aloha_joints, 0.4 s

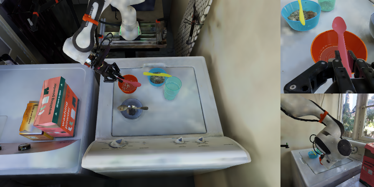R joints 12 17 -39 -120 72 101 45, 580 -33 81, 31 80 -51, 93 -36 1, 19. Camera 1128 66 958, -46 1 -89, 2 100 0
[0.211, 0.302, -0.678, -2.093, 1.259, 1.770, 0.789, 0.22]

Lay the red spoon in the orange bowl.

[0.209, 0.301, -0.679, -2.106, 1.259, 1.774, 0.798, 0.41]
